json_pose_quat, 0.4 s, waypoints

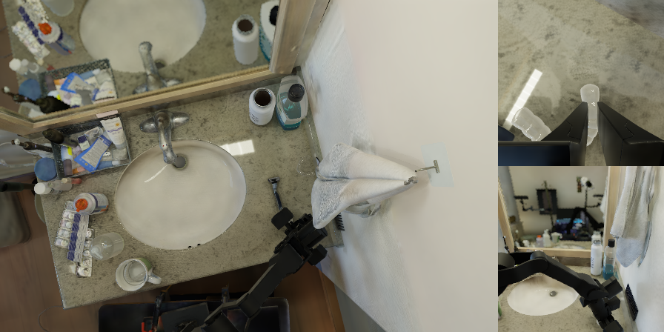R 220 -413 26, 18 -33 -93, -87 -49 0, 5. Camera 358 -273 1400, 7 -2 -100, -24 -97 0
{"arm": {"position": [0.220, -0.413, 0.026], "rotation": [0.097, 0.847, -0.496, 0.164], "gripper": 0.005}}

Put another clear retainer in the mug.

{"arm": {"position": [0.217, -0.407, 0.056], "rotation": [0.098, 0.847, -0.495, 0.165], "gripper": 0.000}}
